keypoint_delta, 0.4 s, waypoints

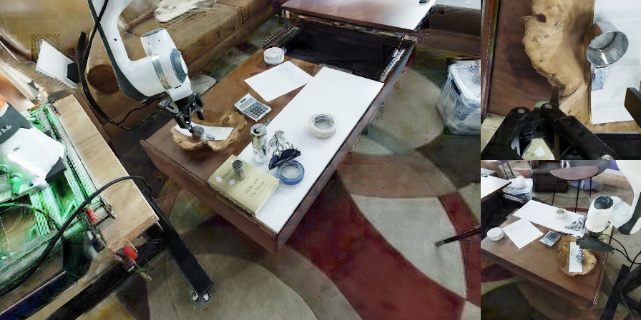R -242 632 674, 11 99 -6, 40 1 92, 69. Camera 746, -9 79 61, 99 12 0

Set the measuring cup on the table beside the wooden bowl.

R495508524476503512471502514
